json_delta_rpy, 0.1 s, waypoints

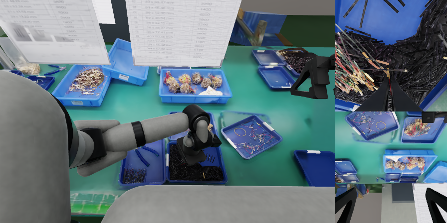R 319 -242 409, 54 4 -84, -3 100 2, 89. L 348 -23 39, 0 0 -100, -93 -36 0, 3. Base. Camera 62 58 619, 68 0 -74, 1 -100 1

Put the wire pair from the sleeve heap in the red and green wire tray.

{"right": {"position": {"x": -0.2, "y": 0.1, "z": 0.2}, "rotation": {"roll": -0.1, "pitch": -0.1, "yaw": 0.1}}, "left": {"position": {"x": -2.0, "y": 0.0, "z": 0.1}, "rotation": {"roll": -0.4, "pitch": -0.1, "yaw": -0.2}, "grip": 0.00}, "base": {"forward": -0.1, "left": 0.0, "turn_left": 0.0}}
